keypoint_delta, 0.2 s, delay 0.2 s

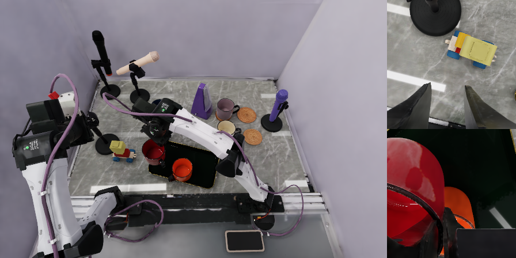R -117 672 335, -27 95 19, 62 2 78, 6. L -357 558 308, -18 72 67, 96 -1 27, 30. Camera 858, 2 86 51, 100 -2 0

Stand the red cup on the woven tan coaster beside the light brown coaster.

R538468505501500501490499492 L500500500504500501496500499
